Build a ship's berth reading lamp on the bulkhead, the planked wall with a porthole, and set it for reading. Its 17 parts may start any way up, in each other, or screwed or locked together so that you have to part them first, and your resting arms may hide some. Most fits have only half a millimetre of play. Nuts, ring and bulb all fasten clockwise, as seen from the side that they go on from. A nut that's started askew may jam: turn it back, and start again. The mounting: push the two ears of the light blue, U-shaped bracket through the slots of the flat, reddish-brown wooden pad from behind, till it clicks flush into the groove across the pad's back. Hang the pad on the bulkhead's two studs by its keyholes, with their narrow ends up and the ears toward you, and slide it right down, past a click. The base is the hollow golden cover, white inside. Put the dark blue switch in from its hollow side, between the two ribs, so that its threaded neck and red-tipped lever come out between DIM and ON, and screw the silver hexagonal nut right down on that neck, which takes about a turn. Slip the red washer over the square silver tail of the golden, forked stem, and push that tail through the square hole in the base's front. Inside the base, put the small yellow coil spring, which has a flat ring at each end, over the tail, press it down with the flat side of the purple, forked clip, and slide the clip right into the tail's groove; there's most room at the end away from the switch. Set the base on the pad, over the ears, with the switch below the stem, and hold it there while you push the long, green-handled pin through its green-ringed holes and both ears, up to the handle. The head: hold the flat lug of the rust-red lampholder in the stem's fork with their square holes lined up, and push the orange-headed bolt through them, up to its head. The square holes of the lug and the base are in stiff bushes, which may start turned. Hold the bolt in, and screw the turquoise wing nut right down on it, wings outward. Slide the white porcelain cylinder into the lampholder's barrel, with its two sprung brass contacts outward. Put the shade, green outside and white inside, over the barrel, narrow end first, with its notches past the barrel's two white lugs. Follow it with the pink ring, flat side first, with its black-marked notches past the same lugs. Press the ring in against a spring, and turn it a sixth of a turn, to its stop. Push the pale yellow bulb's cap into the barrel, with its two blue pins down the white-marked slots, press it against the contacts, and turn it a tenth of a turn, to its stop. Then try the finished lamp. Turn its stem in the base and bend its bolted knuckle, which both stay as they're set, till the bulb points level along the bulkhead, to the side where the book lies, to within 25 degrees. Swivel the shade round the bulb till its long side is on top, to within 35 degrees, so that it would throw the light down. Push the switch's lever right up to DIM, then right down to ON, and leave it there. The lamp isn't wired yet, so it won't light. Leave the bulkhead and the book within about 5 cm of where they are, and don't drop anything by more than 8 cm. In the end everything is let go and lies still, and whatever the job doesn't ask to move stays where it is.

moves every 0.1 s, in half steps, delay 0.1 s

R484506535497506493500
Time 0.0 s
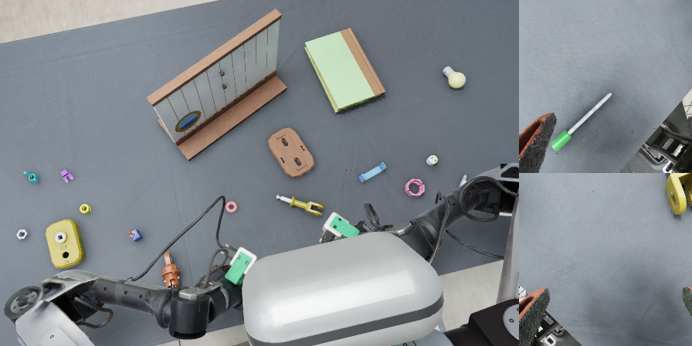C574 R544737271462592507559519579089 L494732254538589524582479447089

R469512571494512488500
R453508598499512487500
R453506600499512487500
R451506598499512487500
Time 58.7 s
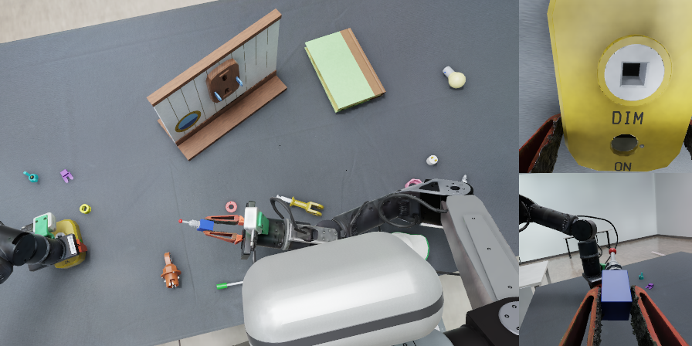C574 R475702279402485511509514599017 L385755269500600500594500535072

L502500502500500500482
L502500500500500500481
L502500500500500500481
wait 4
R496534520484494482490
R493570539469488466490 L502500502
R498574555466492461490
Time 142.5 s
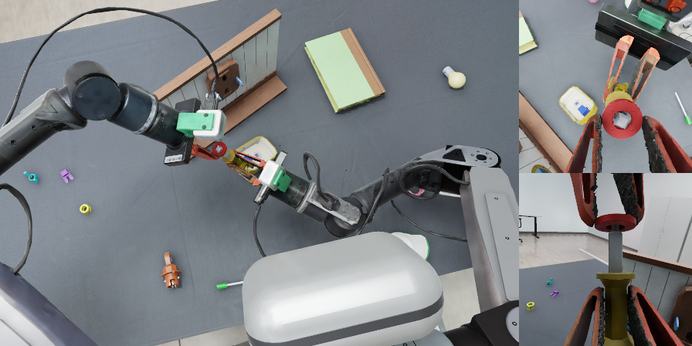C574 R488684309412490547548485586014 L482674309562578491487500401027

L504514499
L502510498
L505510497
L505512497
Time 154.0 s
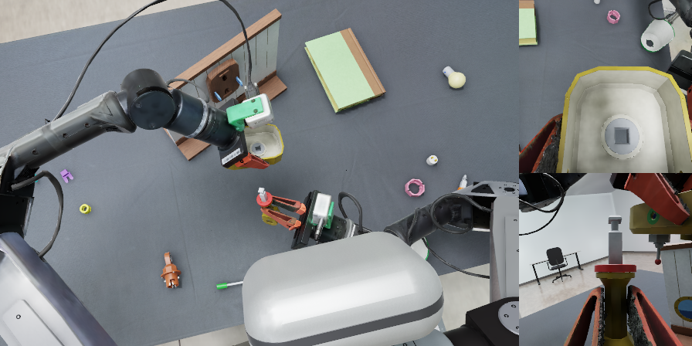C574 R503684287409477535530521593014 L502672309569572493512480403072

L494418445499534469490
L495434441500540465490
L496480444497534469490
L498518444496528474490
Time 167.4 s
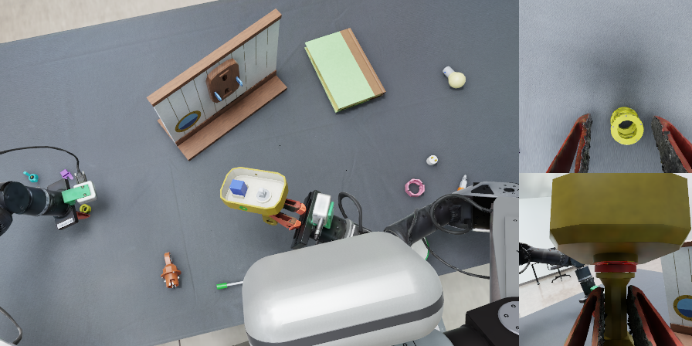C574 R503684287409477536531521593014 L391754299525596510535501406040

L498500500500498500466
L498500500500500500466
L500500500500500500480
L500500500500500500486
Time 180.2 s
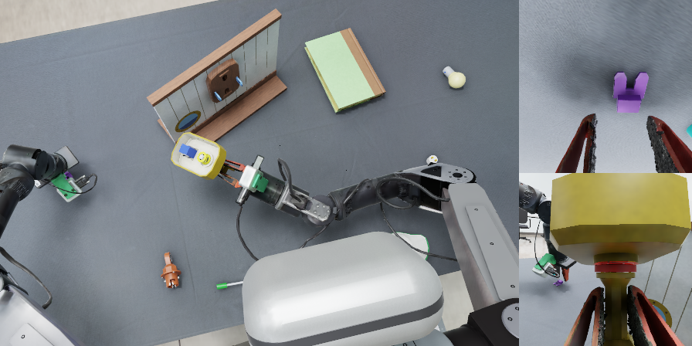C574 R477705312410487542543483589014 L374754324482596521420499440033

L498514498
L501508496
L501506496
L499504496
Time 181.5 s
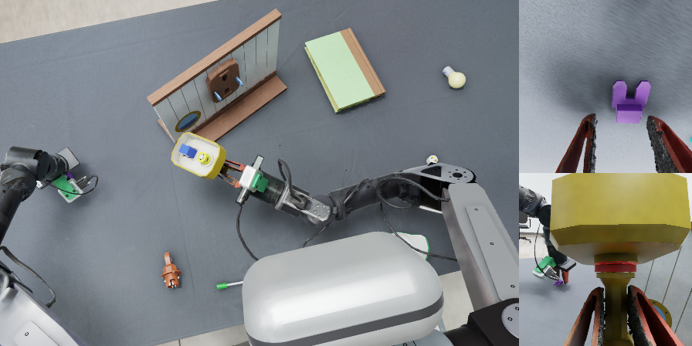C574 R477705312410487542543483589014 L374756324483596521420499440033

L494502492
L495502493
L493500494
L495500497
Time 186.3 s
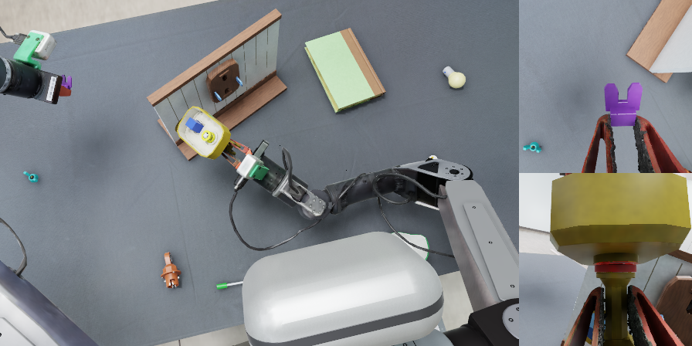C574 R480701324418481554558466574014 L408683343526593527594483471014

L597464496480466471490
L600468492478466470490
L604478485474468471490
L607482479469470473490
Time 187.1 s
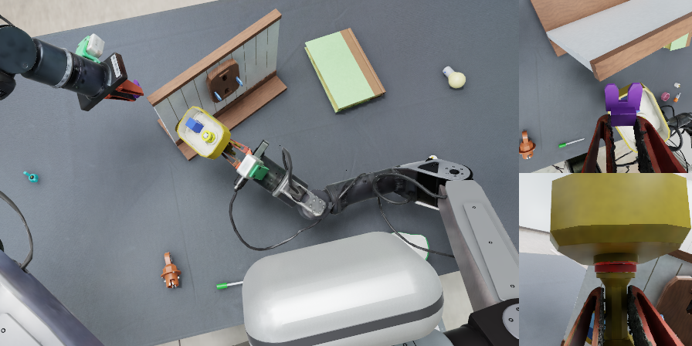C574 R480701324418481554558466574014 L449676334553584509576448539014

L601512445462484485490
L600514441465486490490
L594512431457486490490
L588512428449484488490
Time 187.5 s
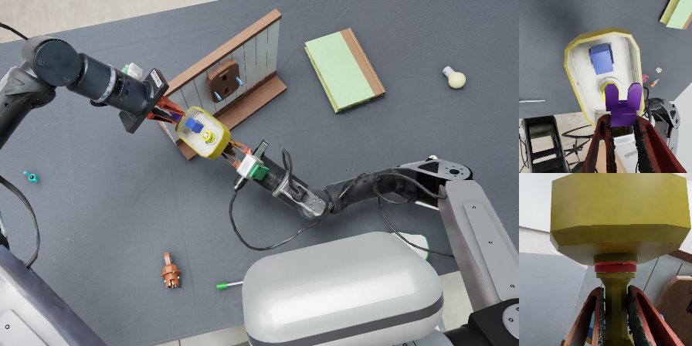C574 R480701324418481554558466574014 L468678322561579494563456564014

L555510455469492493490
L522506483492502498490
L507500497
L504498499
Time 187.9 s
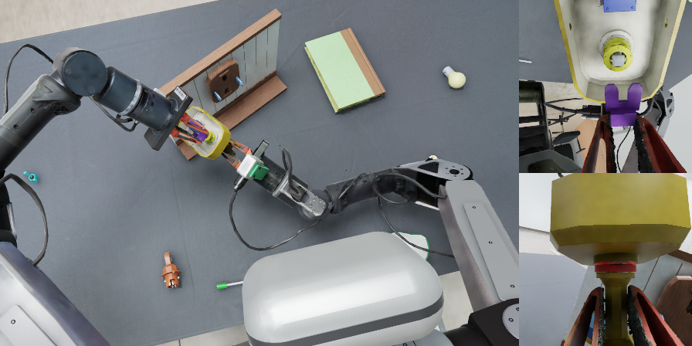C574 R480701324418481554558466574014 L475679317564575486559463571014

L504498499
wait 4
L500502498501500496490
L501504494
L503508495
L502514498
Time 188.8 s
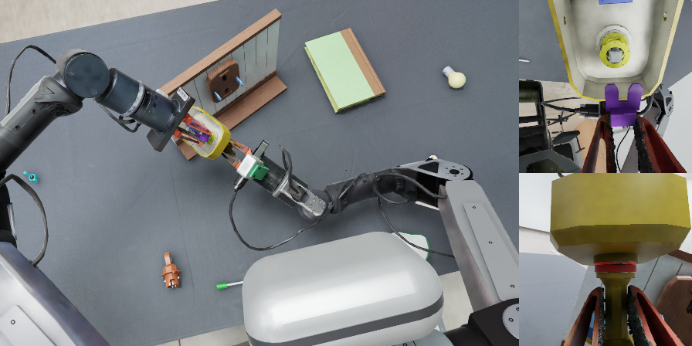C574 R480701324418481554558466574014 L477679316565575486559462571014

L504514499
L506514499
L506514499
L504512499
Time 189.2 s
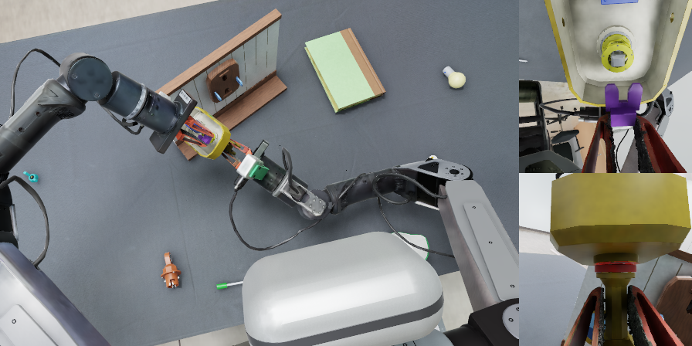C574 R480701324418481554558466574014 L477681316566574486559461571014

L502506498
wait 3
L498504500
L496504499
L500508500
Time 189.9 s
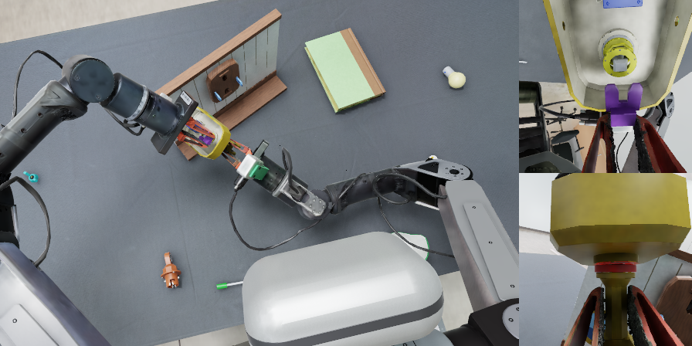C574 R480701324418481554558466574014 L478682316566574486559461571014

L504508501
L506510499
L506510499
L504508499
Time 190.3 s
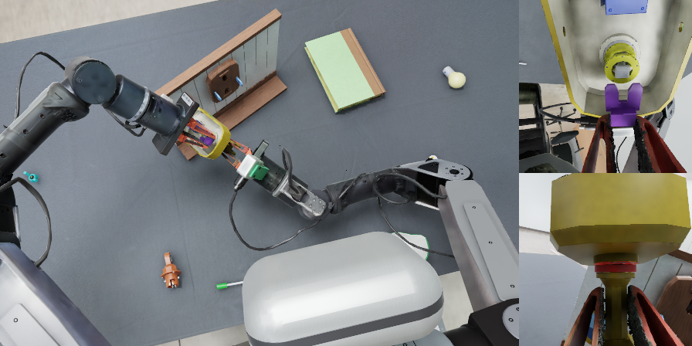C574 R480701324418481554558466574014 L478684316566574486558461571014

L502502498
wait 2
L504502501
L506504499
L506506499
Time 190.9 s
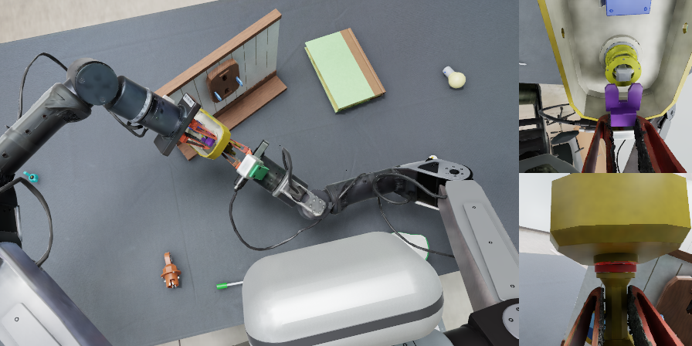C574 R480701324418481554558466574014 L479684316566574486558461571014

L506508499
L506508499
L504508499
L504508499
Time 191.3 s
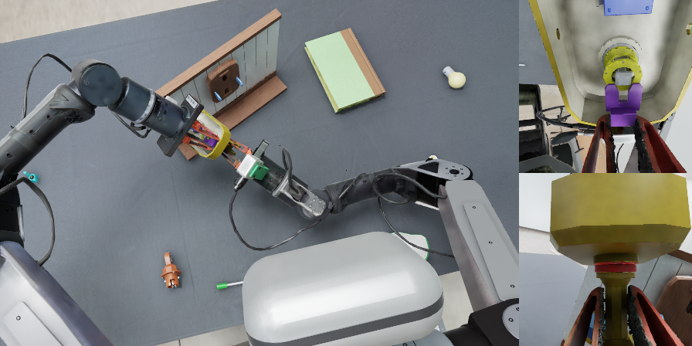C574 R480701324418481554558466574014 L480685316566574486558461571014

L506510499
L504508499
L504508499
L504506499
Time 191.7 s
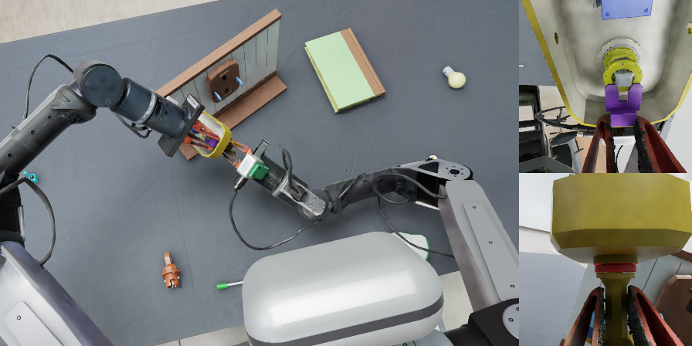C574 R480701324418481554558466574014 L480686316566574486558461571014

L502506498
L502506498
L502504498
R498496498
R498496498
R498496498
R498496498 L502506498500498502490
L504508499499496504490
R498494498 L506508501499496504490
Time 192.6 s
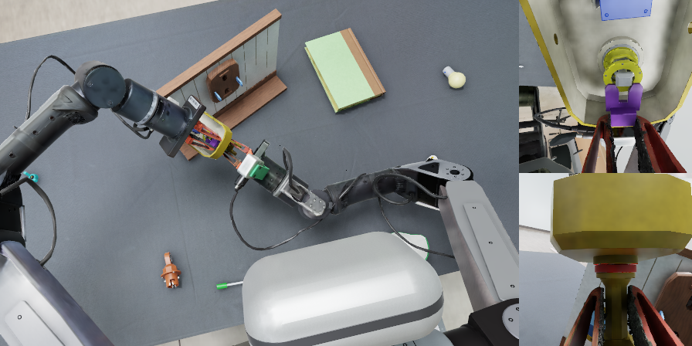C574 R481702324418482555558466574014 L481687316565575487558462572014

R497492497 L506510499499496504490
R497492497 L504508499
R497490497 L504506499
R497490497 L502504498
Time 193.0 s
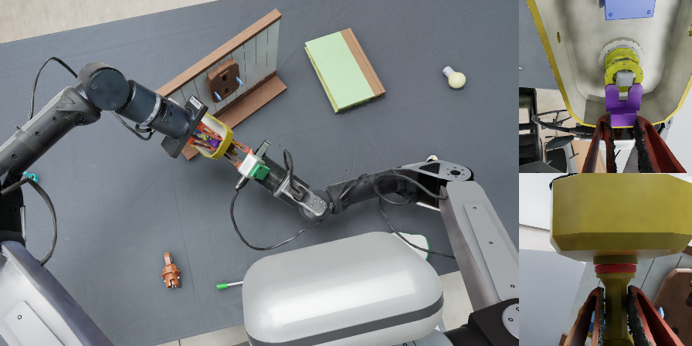C574 R481703324419482555558466574014 L481687317564576489557463574014

R497490497 L502504498
R497490497 L502504498
R497492497 L503504497
R497492497 L502504498
R497492497 L502504498
R497494497 L502504498
R498494500 L502506498
R498494500 L503506497
R498496498 L503506497
R498496498 L502506498
L502508498
L502508498
L500506498497502497490
L500504498494504492490
L500504498492506490490
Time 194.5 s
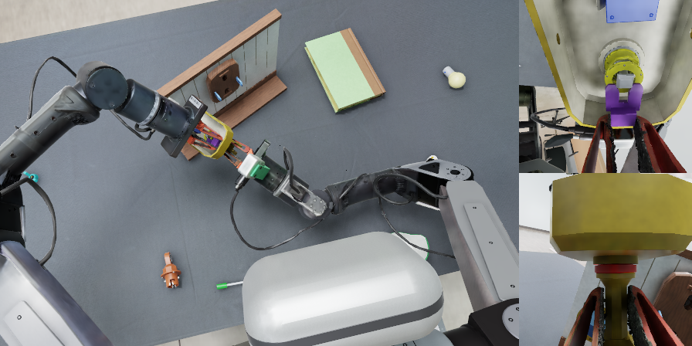C574 R480701324419480555558466574014 L481686316566574487556463574014

R500506500 L502508498490506490490
R502508502 L502510500494504492490
R503510503 L504510501
R503508503 L504510501
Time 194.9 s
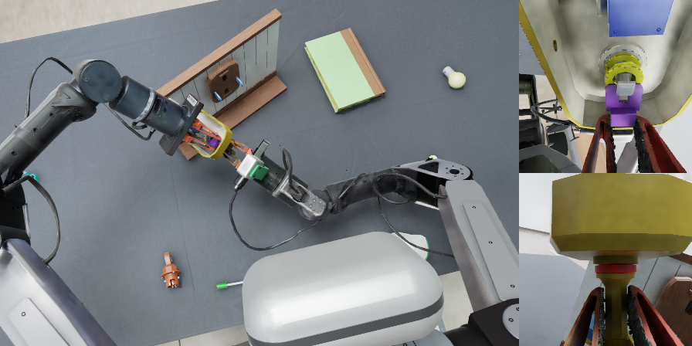C574 R480700324419480554558466574014 L480686316570570482556463574014

R503508503 L502510500
R503508503 L504510501
R503508503 L504510501
R502508502 L504510501
R502506502 L502508500
R502504502 L502508500
R502504502 L502508500
R502504502 L502508502503500505490
R502504502 L499508504505498507490
L497506503505498507490
L495504503505498505490
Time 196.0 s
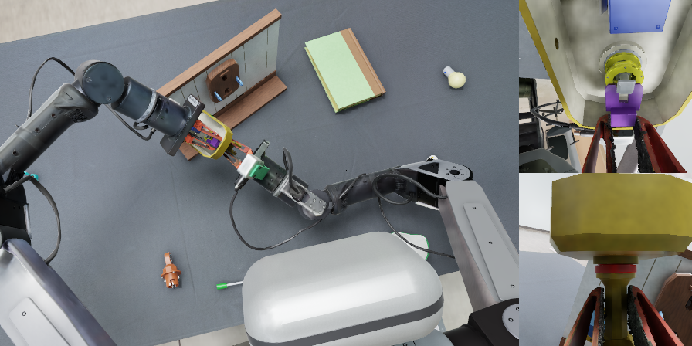C574 R480702324419481555558466574014 L481687317568571484556463574014

L495504505506498508490
L492506506506498508490
L495502503503498505490
L495500503
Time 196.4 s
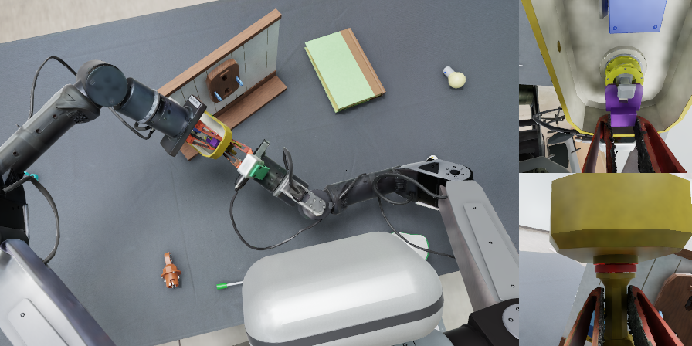C574 R480702324419481555558466574014 L480688317565574486557464574014

L493500503
L493500503
L493500503
L493500503
L493500503
L493500503
L490498506
L488496508
L488496509
L488498509
L488500509
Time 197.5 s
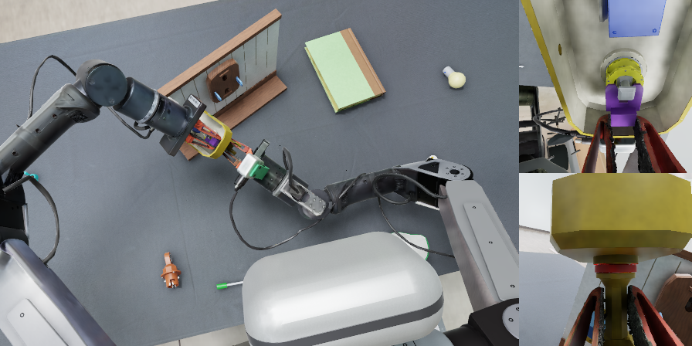C574 R480701324418481555558466574014 L480688317565575486557464574014

L488502509
L487502511
L487504513
R502504500 L492504508
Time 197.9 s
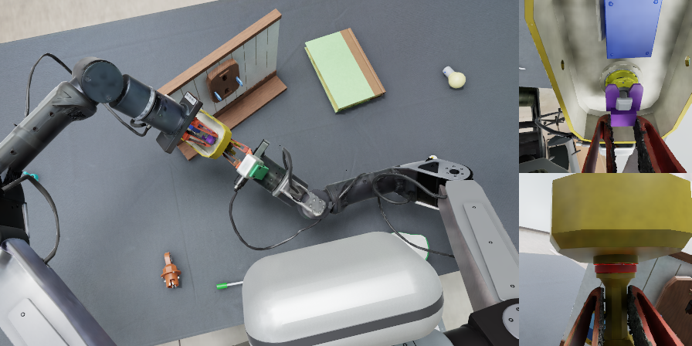C574 R480701324418480554558466574014 L478688318565575486557464573014

R502504500 L492502506
R502504500 L492502506
R502504500 L493502505
L492502506
L493502505
L493502505
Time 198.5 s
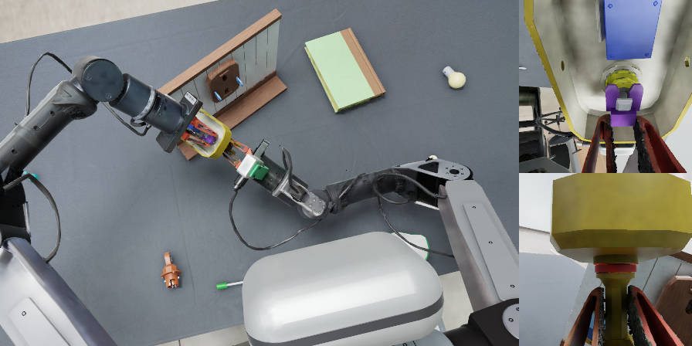C574 R480701324418481555558466574014 L478688319565575486558464573014

L493502505
L495502503
L497502503
L495500503
L495500503
L496500501
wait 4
L496498501
L496496501
L496494499
L498492498
L498492498
L498492498
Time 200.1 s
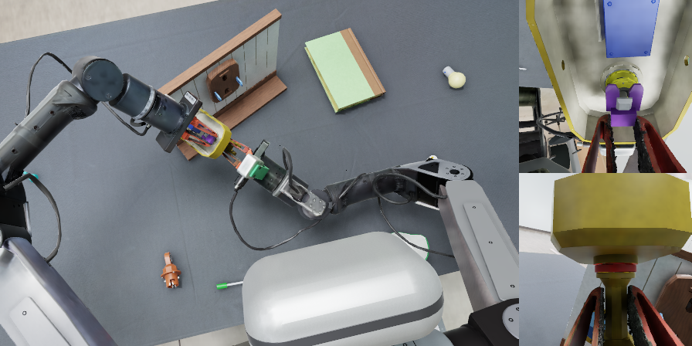C574 R480701324418481555558466574014 L478688319565575486558464573014

L500492500
L500494498
L500494498
hold
hold
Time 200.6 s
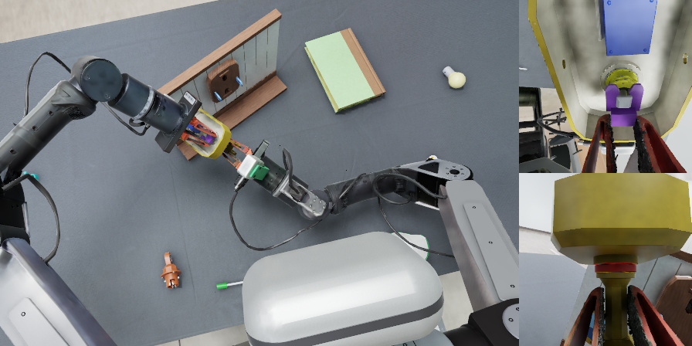C574 R480701324418480554558466574014 L478687318565575486558464573014

hold
L500500500500500500514
L500500500500500500512
L500500500500500500508
R501508506 L512496494
R502510509 L513496497
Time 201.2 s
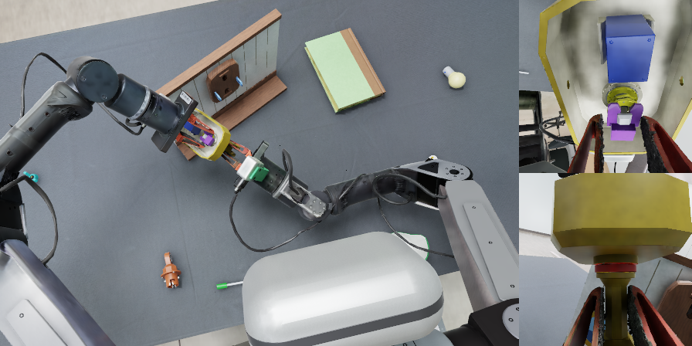C574 R480700323418479553557466575014 L476688319564576487558464573025

R503508507 L511498498
R501506504 L507498497
R502504502 L505498497
L504500499
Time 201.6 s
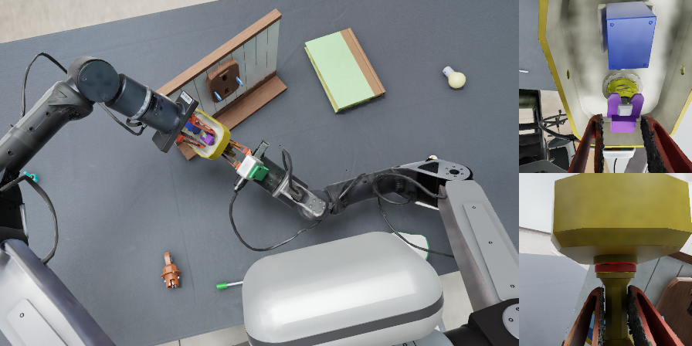C574 R480701323418480554557466574014 L476688319564576487558464573025

hold
hold
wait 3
R500500500 L472468506
R498500498 L444436514
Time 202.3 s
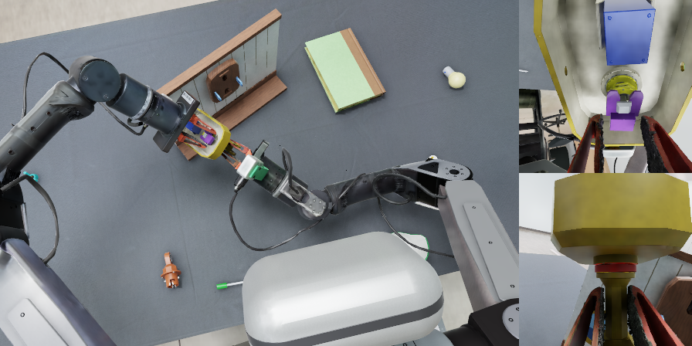C574 R480701323418480554557466574014 L476687318564575485558465573025

L434446485510508502505
L440472447519518506505
R544506498484500498490 L443498415521524507500
R586512499466500494490 L445506408523526507500
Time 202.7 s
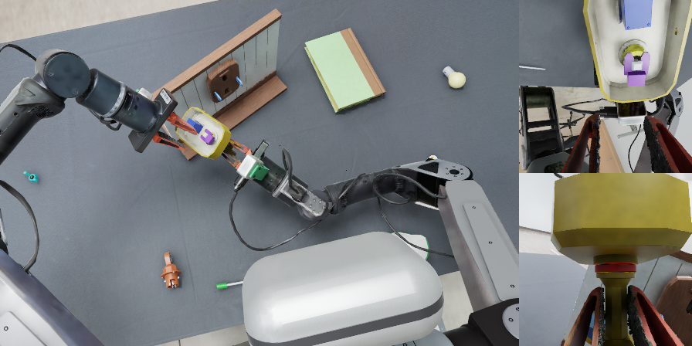C574 R481701322418483554557470577014 L466680311561578485567459562029

R613516499455502490490 L448512404523526507500
R621520507452506487490 L454512403523526507500
R604516501455508483490 L463518403523528507500
R590520500455508480490 L467524402523530507500
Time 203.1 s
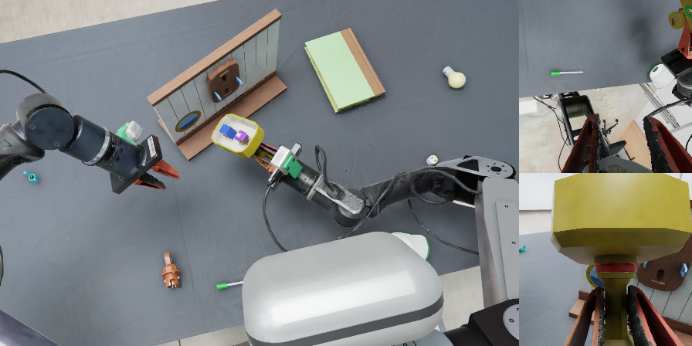C574 R502707321420512558558494581014 L459683292554583486580455539029

R567524505458508478490 L475530402523532507500
R553526512461510475490 L481536401523532505500
R531530527464512469490 L491542412528538504500
R510526537468510468490 L497546421530546505500
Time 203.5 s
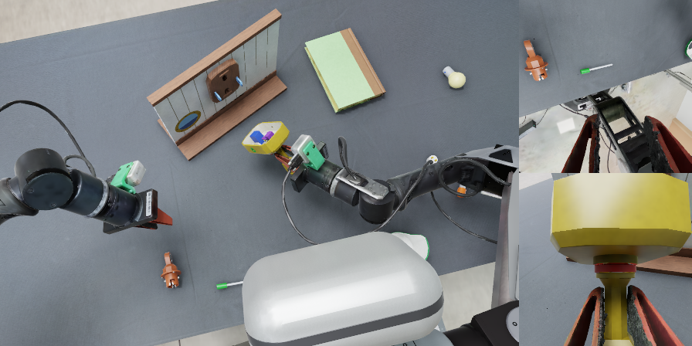C574 R514717322430547555565508576014 L457690274546588489589454508029

R483512558473512465490 L511552443528546502500
R466502570475514464490 L521554462527544500500
R436470574483512467490 L536560496523538497500
R414448571486512470490 L546566523518534494500
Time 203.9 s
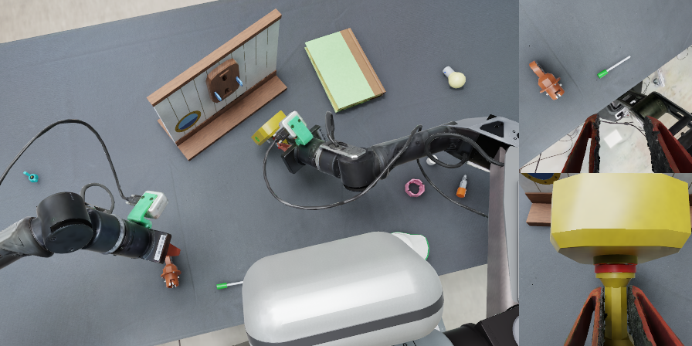C574 R514723332451572548574505567014 L459698267543590493587457474029

R401426555490512473490 L558570542516536493500
R397414538490510473490 L562568551514534493500
R424436518495504485490 L564566553510526492500
R454462504 L564566553508520492500
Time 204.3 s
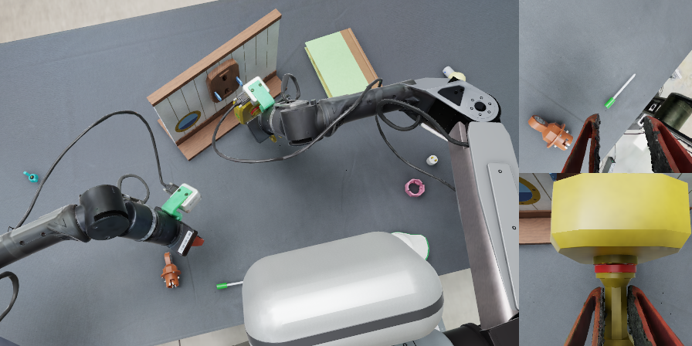C574 R498711342473585544580495559014 L471712277546589495574459447029

R485490494 L542542530503512495500
L519518506
L502504500
L495502503
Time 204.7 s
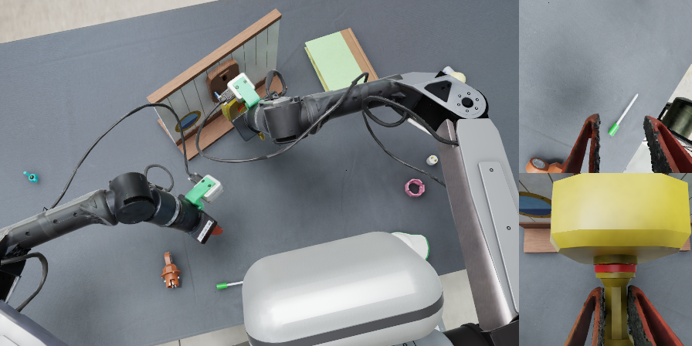C574 R496710341472585544580495560014 L477717281548588494570458442029

L495502503
hold
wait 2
R505502507500498502490
R508504512499498504490
